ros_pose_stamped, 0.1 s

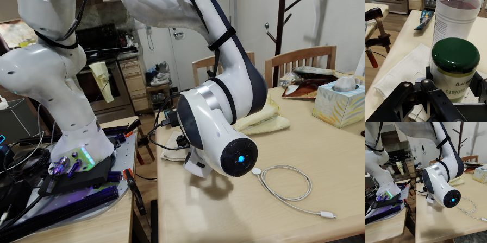R 361 -69 104, -10 90 -43, 99 13 4, 49. Camera 298 -599 480, 6 85 -52, 97 -17 -17
pose: {position: {x: 0.3613, y: -0.0692, z: 0.1045}, orientation: {x: -0.551, y: -0.642, z: -0.364, w: 0.389}}
gripper: {position: 0.0489}

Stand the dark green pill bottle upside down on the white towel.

pose: {position: {x: 0.3574, y: -0.0737, z: 0.0781}, orientation: {x: -0.561, y: -0.630, z: -0.355, w: 0.404}}
gripper: {position: 0.0089}
